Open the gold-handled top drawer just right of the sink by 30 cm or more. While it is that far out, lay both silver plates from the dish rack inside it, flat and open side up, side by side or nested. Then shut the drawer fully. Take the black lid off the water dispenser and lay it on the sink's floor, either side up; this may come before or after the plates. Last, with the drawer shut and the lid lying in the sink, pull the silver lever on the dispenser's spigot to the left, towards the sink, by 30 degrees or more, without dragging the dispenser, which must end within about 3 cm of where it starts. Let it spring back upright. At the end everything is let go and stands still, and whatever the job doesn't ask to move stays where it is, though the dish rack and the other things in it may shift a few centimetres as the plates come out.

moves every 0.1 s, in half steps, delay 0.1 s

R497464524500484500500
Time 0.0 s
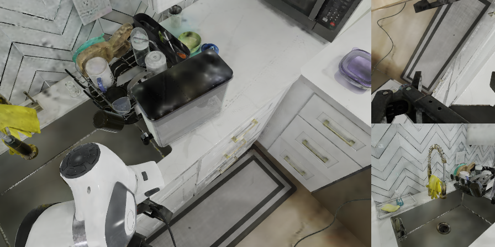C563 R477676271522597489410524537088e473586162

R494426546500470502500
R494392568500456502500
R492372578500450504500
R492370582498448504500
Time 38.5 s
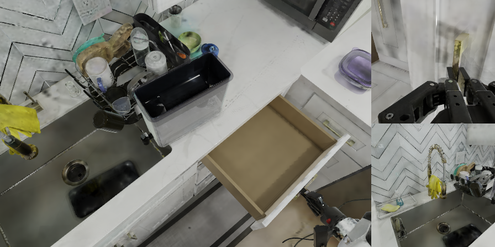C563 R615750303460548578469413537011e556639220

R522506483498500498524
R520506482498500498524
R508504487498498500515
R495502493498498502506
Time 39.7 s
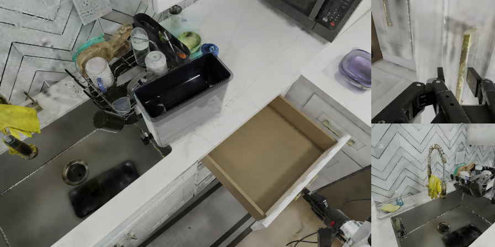C563 R618751300460549577468413538035e557641220

R498496498
R498496498
R498496498
R498496498
R498496498
R498496498
R498498498
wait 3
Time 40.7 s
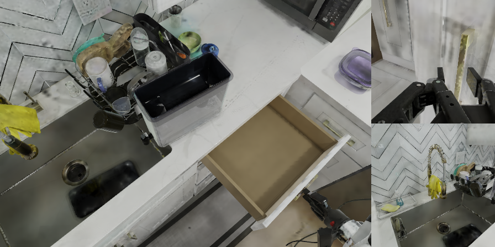C563 R618751300460549577468413538035e557640220

hold
hold
hold
R504474480496498500511
R507450461492496501511
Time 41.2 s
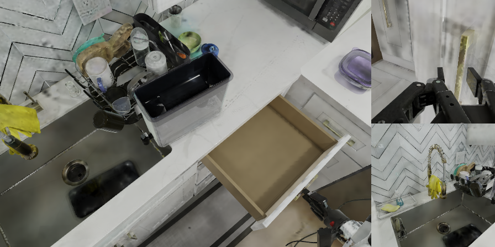C563 R617750300460549577468414538037e557638219

R486408454477492505509
R463374455463488509500
R440354464452486512500
R427346473448486512500
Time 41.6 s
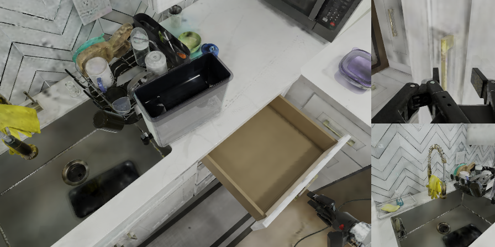C563 R616739294455556569469417546046e554631218

R418348480446486511500
R414356479446488509500
R413364487450492510500
R412370495455496508500
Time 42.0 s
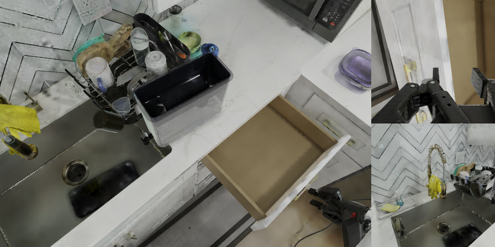C563 R605716291446568549468430564046e542614220

R406376510461500505500
R402382524466504502500
R398392542472508499500
R394398555478512495500
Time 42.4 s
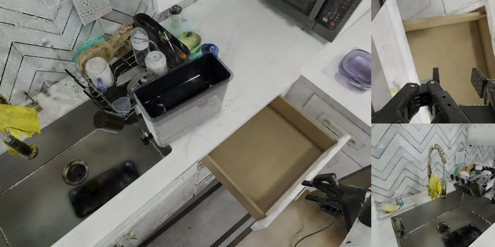C563 R592696293443575534470442576046e531603219

R391406565483514494500
R394412573487518490500
R396418578489520489500
R397420582492522487500
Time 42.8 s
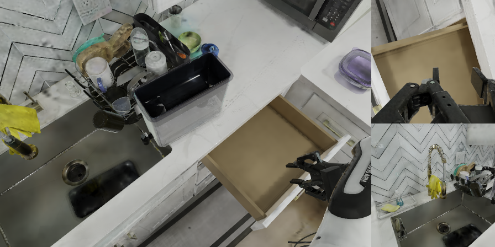C563 R576681303446579530473450583046e518594217

R397418584494522487500
R397418584494522487500
R399416584494522487500
R401416586494522487500
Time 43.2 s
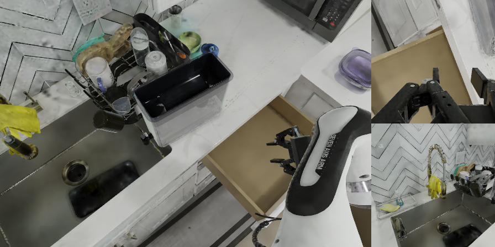C563 R557666316454583531480456587046e506587212

R402416589494522487500
R402416589494520487500
R404416591494520487500
R405412595496520487500
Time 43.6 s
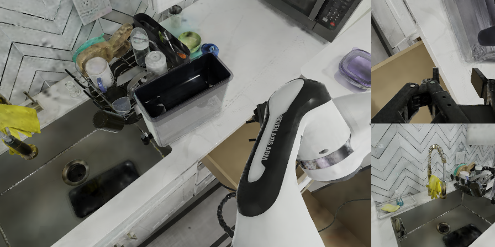C563 R540654327461587531485461591046e499585208

R418420591498518488500
R429432582499516490500
R438442575499514490500
R458458561501510492500
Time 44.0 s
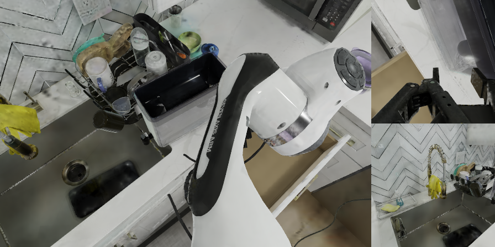C563 R528644336468589531489464593046e495584208

R454462559501508492500
R448462560503508490500
R436458564503508488500
R444464558505506491500
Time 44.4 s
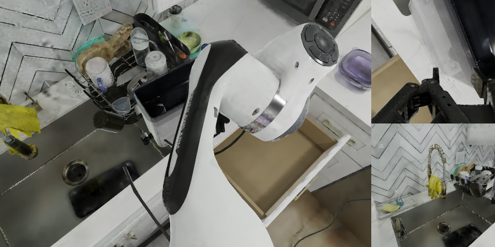C563 R520639341473591532491465593046e493584208

R437466555505504489500
R435468552508502487500
R425466553508502485500
R436470548507502489500
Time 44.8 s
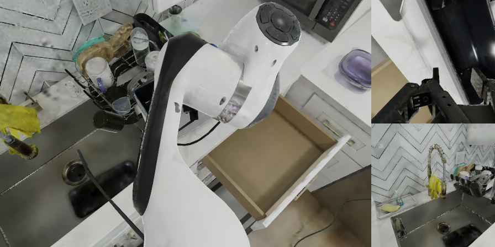C563 R510635346480592533490464593046e491584209

R430474544510500487500
R426478541510498485500
R416480542512496481500
R427484535510498485500
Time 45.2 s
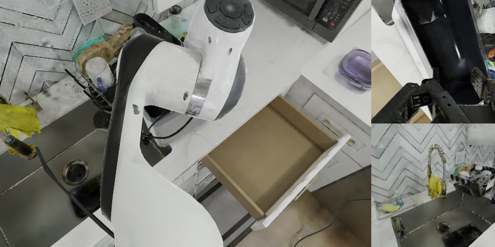C563 R498632350488593536485462591046e488584208

R424490529512496485500
R422496525514494484500
R414500524515492480500
R427502519512492483500
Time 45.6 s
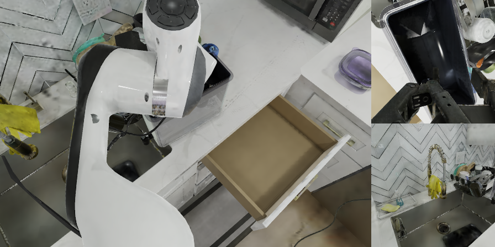C563 R487631353494592539479460589046e486583207

R422502514514490482500
R422504514514490482500
R414506513517488478500
R424504513514490484500
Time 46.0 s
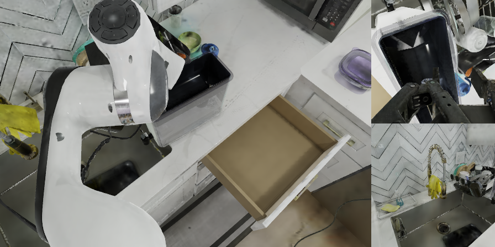C563 R476631354502590544469458586046e483583206

R420506514514490484500
R419508516514490484500
R413510519517490480500
R425510519514492486500
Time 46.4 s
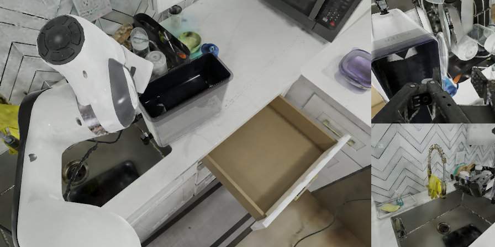C563 R462633354511586551458457580046e481583204

R426520527511492489500
R429530537509492491500
R423542549509492491500
R434540548507494495500
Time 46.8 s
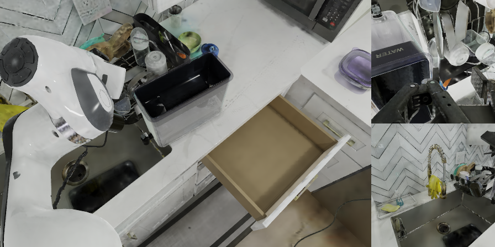C563 R454636355516582555452458577046e479583205

R436550557504496499500
R441554565
R440560577502500502500
R447550572
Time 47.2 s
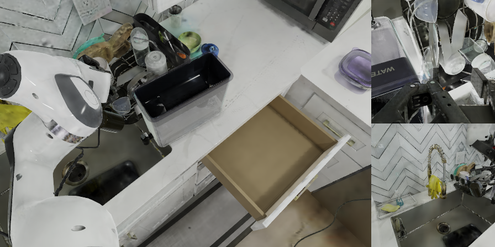C563 R446643358519581556449459576046e479585211

R446554576
R448558578501500504500
R446562580
R450556574
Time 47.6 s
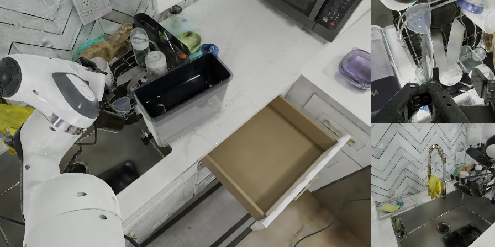C563 R441652364520580556448460576046e478588220

R463554572
R477546568
R486540565
R489534559
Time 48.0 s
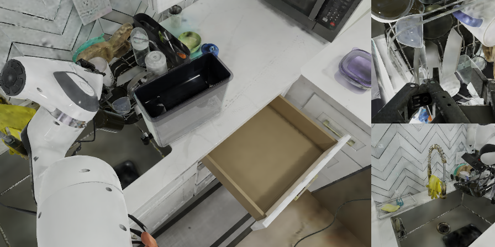C563 R437660370519581556448460576046e478592228

R487530555
R488526549
R486522545
R489520543
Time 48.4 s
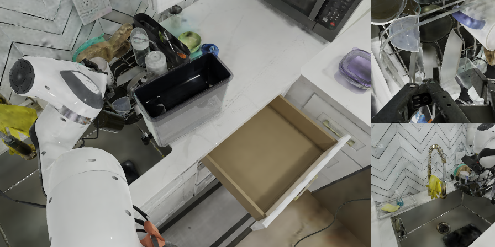C563 R437664373519581556448460576046e478594232

R489520543
R489520543
R489518541
R487514537
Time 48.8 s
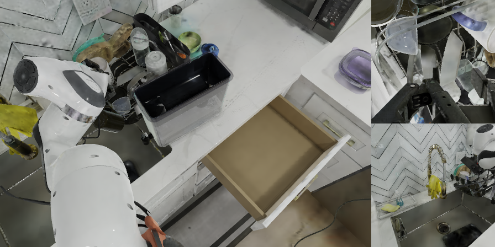C563 R437666375519581556448460576046e477596233

R488510533
R488506531
R490504529
R490504529
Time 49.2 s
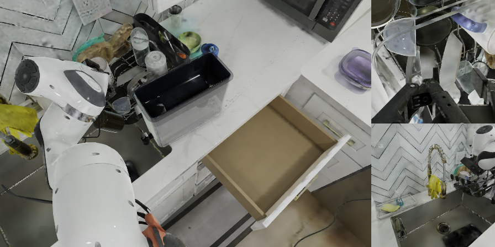C563 R437667376519581556448460576046e477597235

R491506525
R494506519
R497504512
R500500504
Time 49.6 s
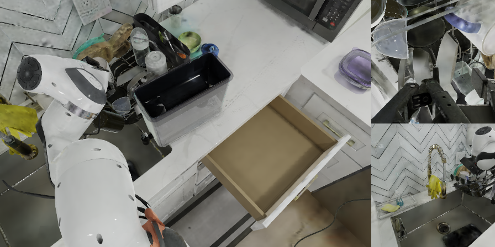C563 R436668379518580557449458575046e477598237

hold
R500496496
R501496494
R501498494
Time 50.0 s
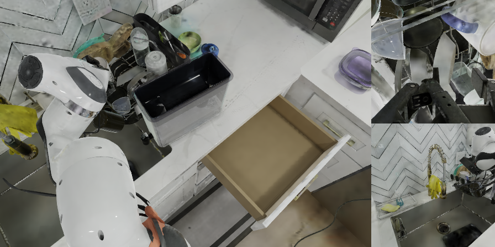C563 R436668380518580557449458575046e477599238

R503500494
R503500494
R503500494
R503500494
R503500494
R508518501
R513536508
R516548514
R513556524
R508556529
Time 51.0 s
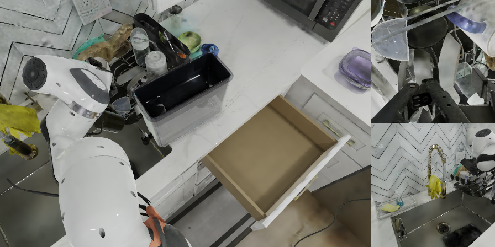C563 R438671380518581556449459576046e477600238

R506554535
R503548539
R501544542
R498536548
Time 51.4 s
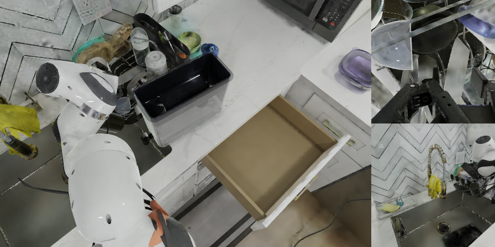C563 R440679383518581556449459576046e477602242

R494532552
R491530553
R489528555
R490522545
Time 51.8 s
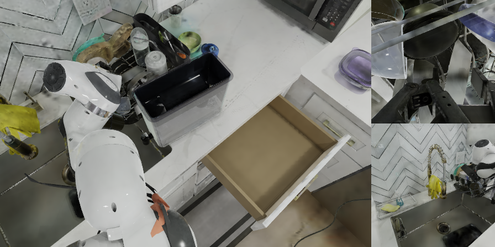C563 R440683388518581556450459576046e477606246

R491516537
R495508528500500498460
R495504522500500498460
R498504518500498498460
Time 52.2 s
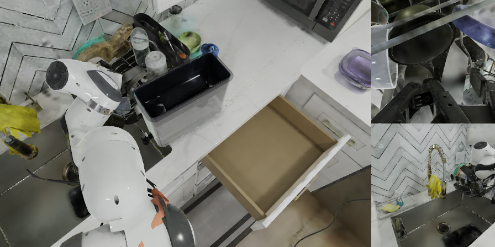C563 R439685390517581556450458576034e476609248

R500504514500500498466
R505512511499500496470
R507512507499500496471
R509512505498500498471
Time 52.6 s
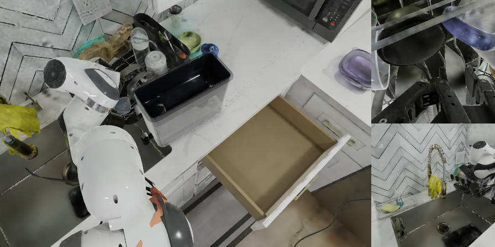C563 R438684392517580557450457575029e475610249

R512512503
R514512502
R514512502
R514512502
R516500498498492500490
R519486494498482500490
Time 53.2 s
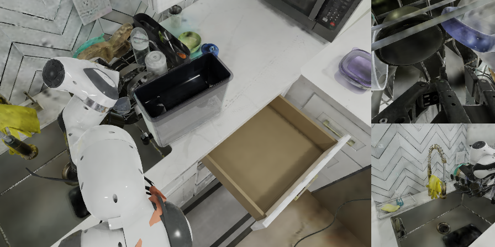C563 R437684392518580557448458575028e475611249

R519474494498476504490
R519462492499472508490
R517452490500472512490
R512448485500472514474
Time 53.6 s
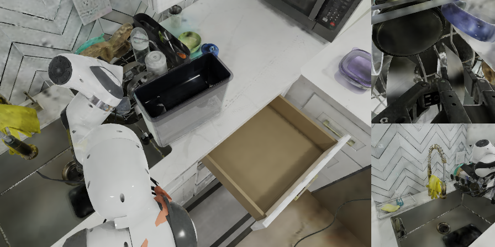C563 R439681395510580559440458568025e478610249

R504446480502474516475
R497440475502474516476
R486448484506472517477
R479456491510472515479
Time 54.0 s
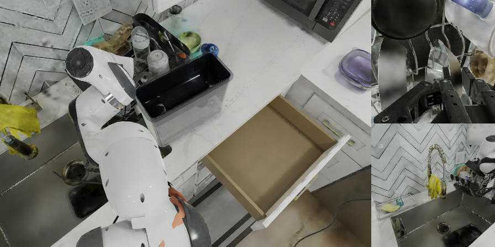C563 R440675397498580560435453560020e484609249

R470464500512472516480
R465472506514472516482
R460476511514472518484
R462478515514472518486
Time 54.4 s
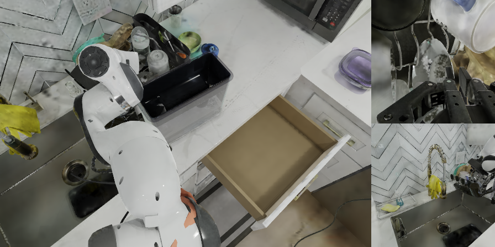C563 R438672399487576564430447549013e487610250

R468456510510480515489
R477434505506488513491
R490406481503494510494
R501384460501496506495
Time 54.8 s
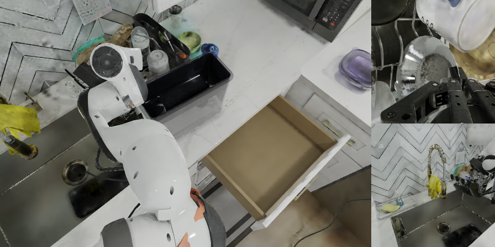C563 R435668403476571566430441539005e491612251

R521370432500496504495
R535360410
R544360391
R531402401
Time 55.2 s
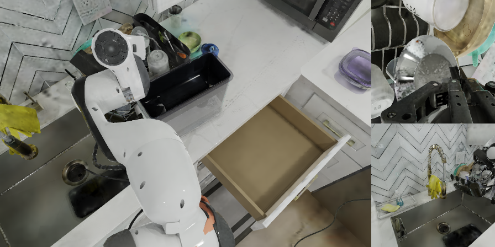C563 R438652400473570566431438537004e493607246

R532412393
R513450415
R504472432
R498488449
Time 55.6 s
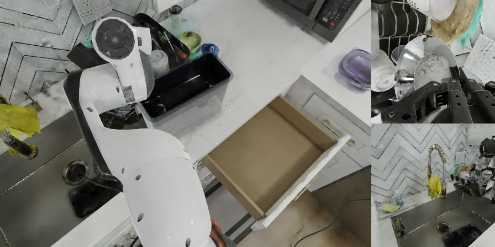C563 R444639391473570566431438537004e496598236

R491496459
R490496465
R490490468
R492488471
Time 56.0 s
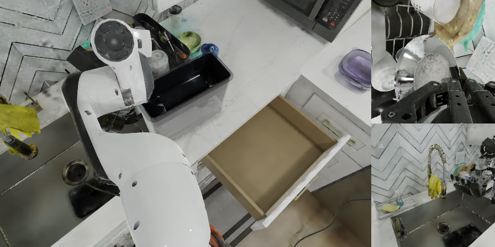C563 R444640388473571565431439538004e495596234

R495488479
R496494485
R499498496
hold
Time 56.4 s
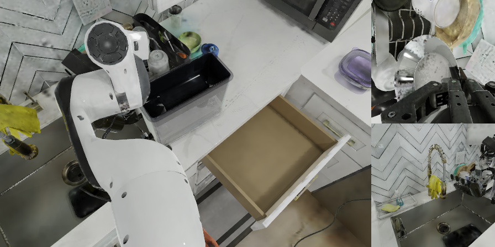C563 R443638385474571565430440538004e494594230

R501500508
R501500508
R499498508
R497500508
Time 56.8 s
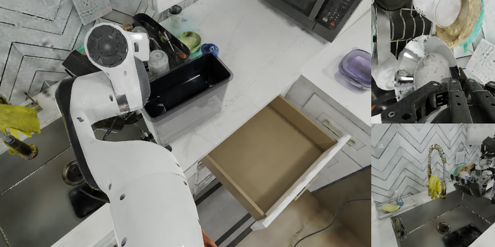C563 R444638384475571566430440538004e494593230

R495500505
R495500505
R495500505
R495500505
R495500505
R495498505
R496496503
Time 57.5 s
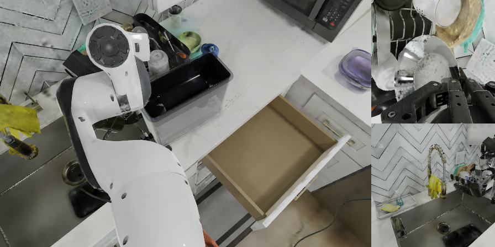C563 R444639385474571566430440538004e494594230

R496496503
R498498502
hold
hold
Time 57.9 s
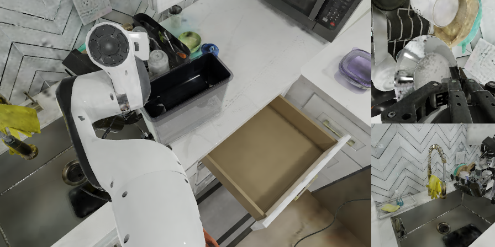C563 R443638385473571566430439538004e494594231

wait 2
R512456487495494491496
R521410474490488483496
R537370460485482476496
R551348450483478472496
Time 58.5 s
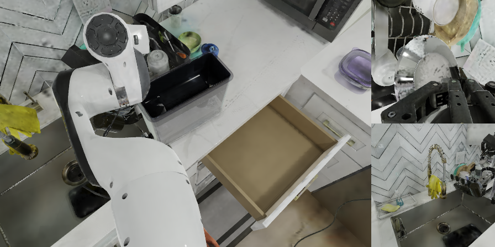C563 R444633385474573563426443536004e494594230

R567374444483478472496
R577408445483480474496
R585442448483480476496
R567470462486484484496
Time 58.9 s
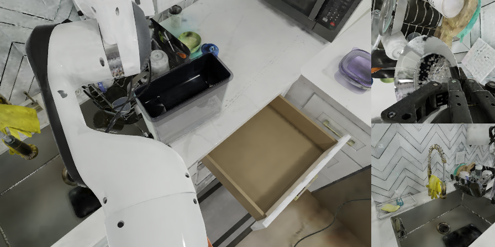C563 R453614378480581555415457531004e493593229

R571488465488486484496
R575502465488486484496
R588510461486484482496
R575508465488488486496
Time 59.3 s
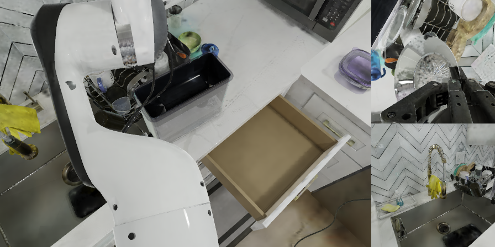C563 R465612373484586548409468526004e495593228

R579508464488488486496
R582510460488488484496
R590512457488486482496
R577510461490490487496
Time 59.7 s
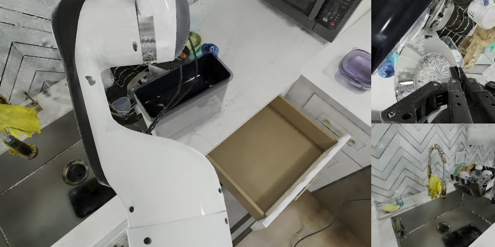C563 R475613370486589543405475521004e497593228

R582510458490490485496
R586510454488490482496
R595512449488488480496
R580508456490492483496
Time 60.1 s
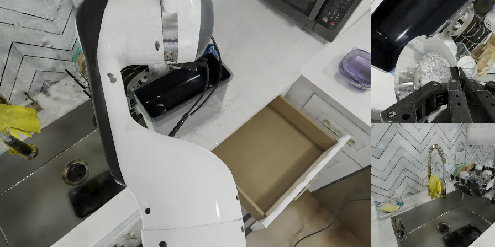C563 R488616366490592538402483514004e499592227

R582508454490492483496
R585512452488490480496
R595514447487488478496
R582512454488492480496
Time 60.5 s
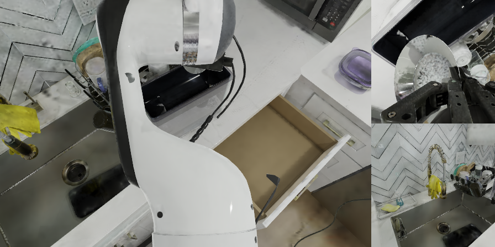C563 R497617363493594534401490509004e500592226

R588516457489492478496
R592520457489492478496
R600524454487490474496
R586520458489494478496
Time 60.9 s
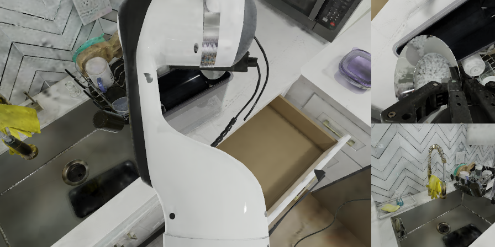C563 R508619359498595530400497503004e502592225

R588528459489492478496
R588536461489492476496
R598542458487490476496
R583536462489494478496
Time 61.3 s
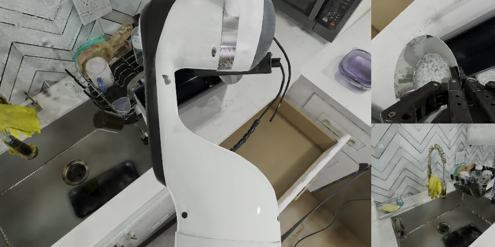C563 R521624356504597525400505495004e504592224

R583540464491494479496
R585546468491494479496
R592552471491492477496
R580544476493494479496
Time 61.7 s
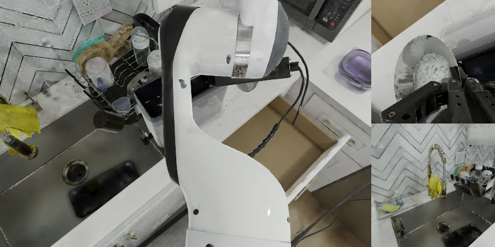C563 R530629353508597521401510491004e505592224

R577548479495494479496
R577554481494492481496
R583564484495492479496
R572554485494494483496
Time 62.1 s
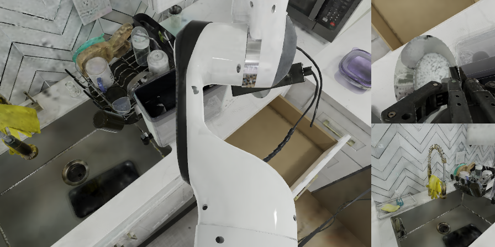C563 R540636352514597519402517486004e507593223

R572558487494494483496
R572562491494494483496
R578568492494492481496
R565558492496494485496
